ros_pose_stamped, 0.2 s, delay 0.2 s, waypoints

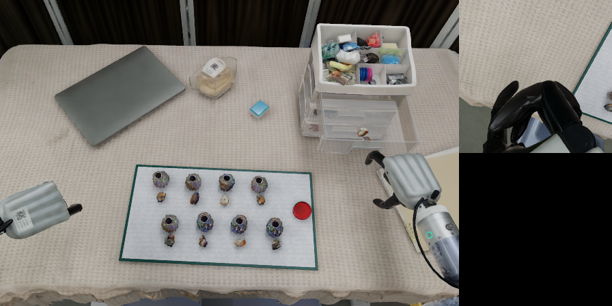R 355 -316 133, 22 48 -85, 92 18 34, 72, tips -21 83 127, -31 145 136, -30 80 81, -46 82 72, -61 84 62. L 293 342 111, 13 4 -99, 34 -94 1, 52, tips 24 92 119, 42 137 132, 35 83 75, 52 79 71, 66 78 58. Camera 9 -4 871, 49 -1 -87, 0 -100 1
right_pose: {position: {x: 0.3550, y: -0.3158, z: 0.1332}, orientation: {x: -0.582, y: -0.767, z: -0.266, w: 0.058}}
right_gripper: {position: 0.0720}
right_thumb: {thumb_x: -0.0205, thumb_y: 0.0831, thumb_z: 0.1275}
right_index: {index_x: -0.0306, index_y: 0.1451, index_z: 0.1357}
right_middle: {middle_x: -0.0305, middle_y: 0.0802, middle_z: 0.0809}
right_ring: {ring_x: -0.0458, ring_y: 0.0817, ring_z: 0.0720}
right_little: {little_x: -0.0608, little_y: 0.0836, little_z: 0.0616}
left_pose: {position: {x: 0.2926, y: 0.3419, z: 0.1108}, orientation: {x: -0.983, y: -0.171, z: -0.067, w: 0.009}}
left_gripper: {position: 0.0521}
left_thumb: {thumb_x: 0.0241, thumb_y: 0.0920, thumb_z: 0.1190}
left_index: {index_x: 0.0422, index_y: 0.1372, index_z: 0.1322}
left_middle: {middle_x: 0.0347, middle_y: 0.0827, middle_z: 0.0745}
left_ring: {ring_x: 0.0521, ring_y: 0.0792, ring_z: 0.0709}
left_little: {little_x: 0.0660, little_y: 0.0779, little_z: 0.0576}

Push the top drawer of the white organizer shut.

right_pose: {position: {x: 0.3883, y: -0.3211, z: 0.1340}, orientation: {x: -0.586, y: -0.764, z: -0.265, w: 0.053}}
right_gripper: {position: 0.0778}
right_thumb: {thumb_x: -0.0205, thumb_y: 0.0832, thumb_z: 0.1274}
right_ring: {ring_x: -0.0457, ring_y: 0.0817, ring_z: 0.0719}
left_pose: {position: {x: 0.2927, y: 0.3414, z: 0.1108}, orientation: {x: -0.983, y: -0.167, z: -0.071, w: 0.009}}
left_gripper: {position: 0.0586}
left_thumb: {thumb_x: 0.0238, thumb_y: 0.0928, thumb_z: 0.1182}
left_index: {index_x: 0.0422, index_y: 0.1360, index_z: 0.1321}
left_middle: {middle_x: 0.0347, middle_y: 0.0827, middle_z: 0.0744}
